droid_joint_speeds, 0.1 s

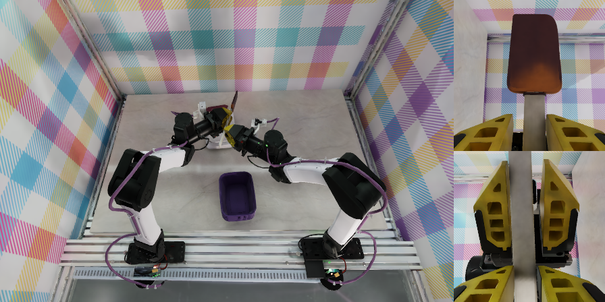R joints 39 99 47 53 -17 91, 355 44 232, 57 82 1, 1 1 -100, 17. L joints -21 104 54 51 38 -91, 428 36 230, 53 -85 -1, 1 0 100, 22. Camera -159 26 947, 52 2 -85, -1 -100 -4

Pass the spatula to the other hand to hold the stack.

[0.00, 0.00, 0.00, 0.00, 0.00, 0.00, 1.00, 0.01, 0.02, 0.05, -0.16, 0.01, -0.03, 0.80]
